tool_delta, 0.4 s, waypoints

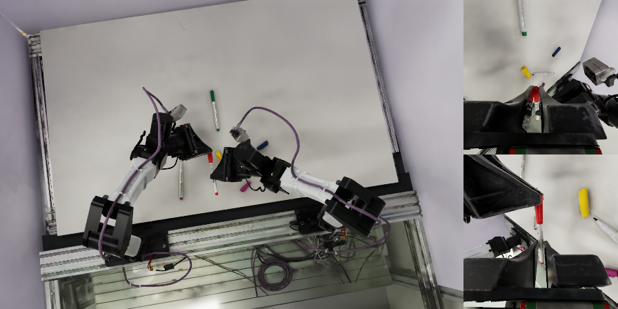R -47 1311 168, -76 62 17, 65 75 14, 9. L -77 1310 245, 70 65 31, 65 -75 12, 14. Camera 1390, 0 99 17, 100 0 0

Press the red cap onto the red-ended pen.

R500502499501499499491 L500498501501501499486
